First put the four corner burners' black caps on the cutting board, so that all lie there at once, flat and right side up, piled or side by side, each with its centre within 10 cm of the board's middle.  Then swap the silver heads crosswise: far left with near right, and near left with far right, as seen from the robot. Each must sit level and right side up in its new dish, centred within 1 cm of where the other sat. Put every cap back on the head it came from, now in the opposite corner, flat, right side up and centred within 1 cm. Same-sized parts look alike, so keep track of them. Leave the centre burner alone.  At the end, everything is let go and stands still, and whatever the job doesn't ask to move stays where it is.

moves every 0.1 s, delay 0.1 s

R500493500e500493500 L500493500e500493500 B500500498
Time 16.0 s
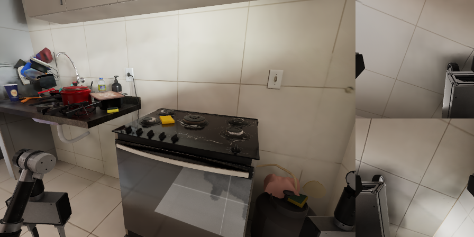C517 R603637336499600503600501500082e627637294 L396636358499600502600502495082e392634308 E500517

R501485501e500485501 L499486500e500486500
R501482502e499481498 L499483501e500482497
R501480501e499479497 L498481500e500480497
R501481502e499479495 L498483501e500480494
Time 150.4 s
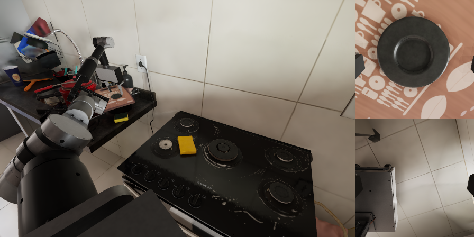C534 R640633213502600503563501423082e623634168 L403616493507598516592500460082e402575398 E551534

L498511502
L499510500
L500508500
L500507500
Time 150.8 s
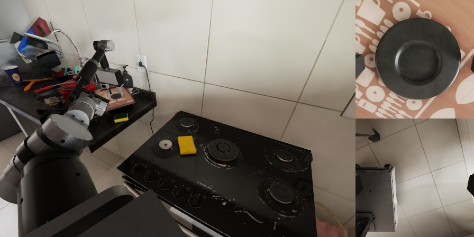C534 R640633213502600503563501423082e623634168 L403620494507598516592500460082e402576398 E551534

L500504500500500500473
L500502500500500500473
L500500500500500500487
L500500500500500500487
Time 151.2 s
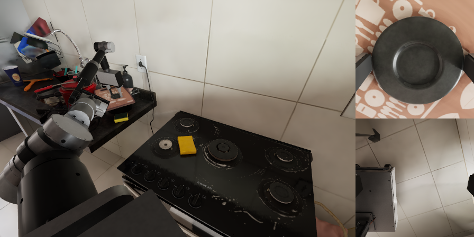C534 R640633213502600503563501423082e623634168 L403622494507598516592501460069e402577398 E551534

L500500500500500500487
hold
L500496500
L500491500
L501482499
L503475498
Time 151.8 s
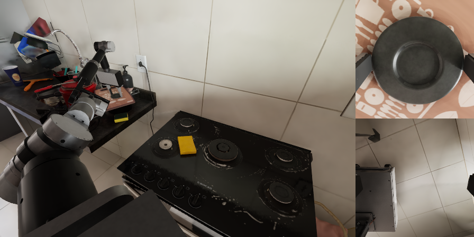C534 R640633213502600503563501423082e623634168 L403620493507599516592500460069e402577398 E551534

L513475489501503500490
L522478480500506500490
L533489468500510501490
L542495460500514501490
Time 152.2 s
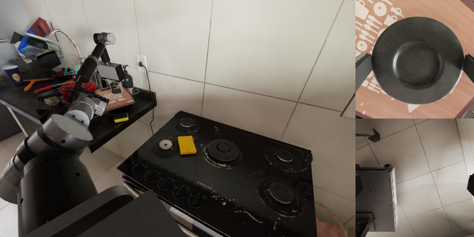C534 R640633213502600503563501423082e623634168 L410610487507599515589501454069e402578397 E551534

L546501457500518500490
L547503456500520500490
L547508456500523501490
L547511456500524501490
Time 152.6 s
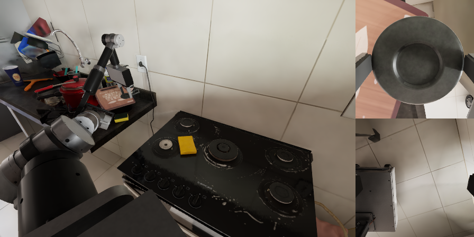C534 R640633213502600503563501423082e623634168 L429610468511599513573501431069e404594394 E551534

L547515456500525501490
L546517457500526501490
L545520457499525501490
L545522457499525500490
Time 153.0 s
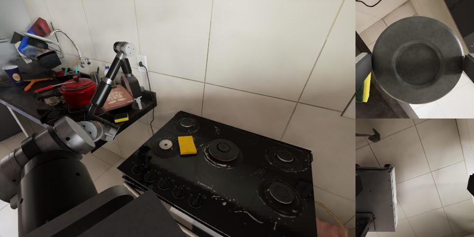C534 R640633213502600503563501423082e623634168 L446615452513599509546502411069e409604390 E551534

L545524457499525500490
L544526457500523501490
L543527457500521501490
L544527457499519501490
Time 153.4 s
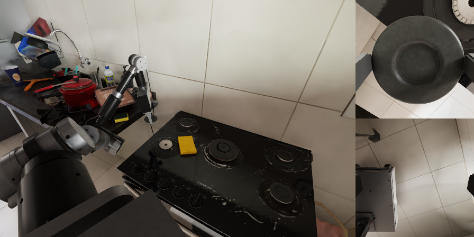C534 R640633213502600503563501423082e623634168 L467626431514599503508501400069e415616385 E551534

L540529462499515501490
L536532465500512500490
L523533476500508500490
L512532487499504500490
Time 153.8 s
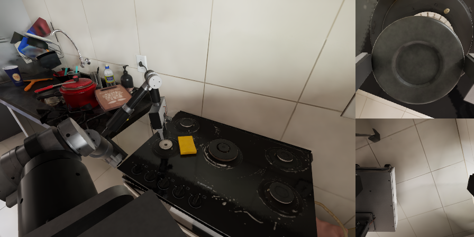C534 R640633213502600503563501423082e623634168 L482637417514599499489501401069e419623381 E551534

L503524495e501513487
L500516497e502510490
L500510499
L500508500
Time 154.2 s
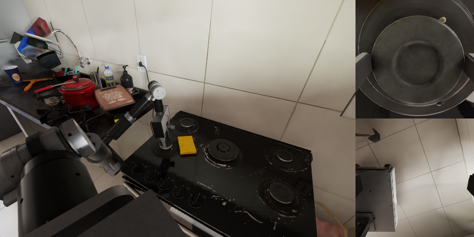C534 R640633213502600503563501423082e623634168 L485647414514599498485500401069e419629376 E551534

L500505500500500500514
L500502500500500501514
L500500500500500500505
hold
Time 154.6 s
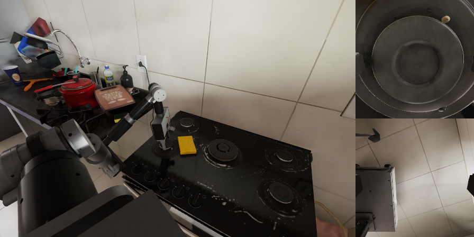C534 R640633213502600503563501423082e623634168 L485650414514599498485500401082e418630375 E551534

hold
hold
hold
L500494500
L500488500
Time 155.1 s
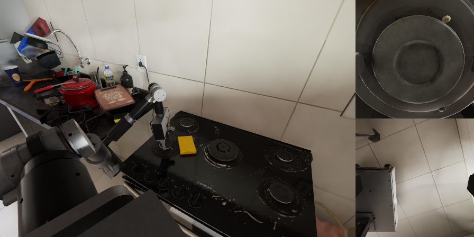C534 R640633213502600503563501423082e623634168 L485650414514599498485500401082e419629375 E551534

L500475500
L500464500
L501456502
L501452502
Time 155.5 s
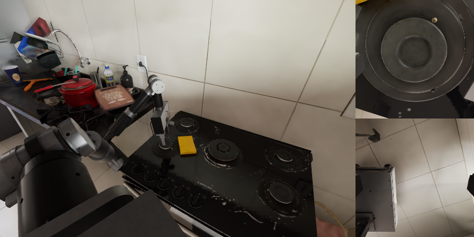C534 R640633213502600503563501423082e623634168 L485639413513599497485499401082e422626379 E551534

L501463502e521485516
L502475502e517491509
L502488500
L501496500
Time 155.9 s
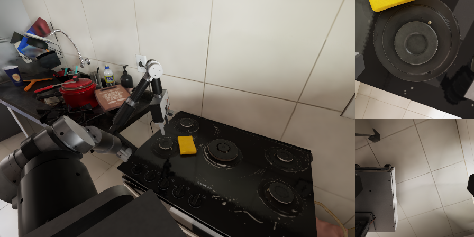C534 R640633213502600503563501423082e623634168 L485625414514599498485500401082e429620385 E551534

hold
hold
hold
hold
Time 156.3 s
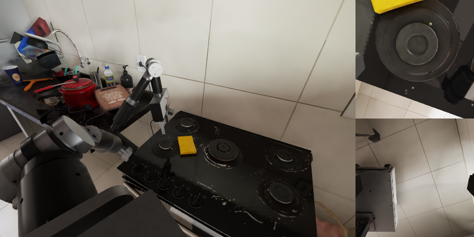C534 R640633213502600503563501423082e623634168 L485625414514599499485501401082e429620386 E551534

hold
hold
hold
hold
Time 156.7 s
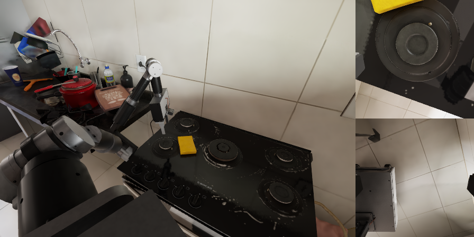C534 R640633213502600503563501423082e623634168 L485625414514599499485501401082e429620386 E551534

hold
hold
hold
hold
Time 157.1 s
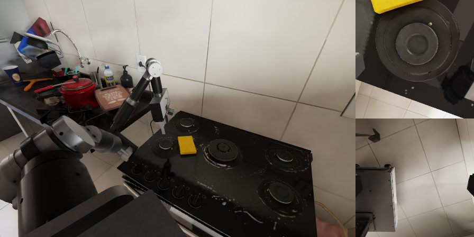C534 R640633213502600503563501423082e623634168 L485625414514599499485501401082e429620386 E551534

done
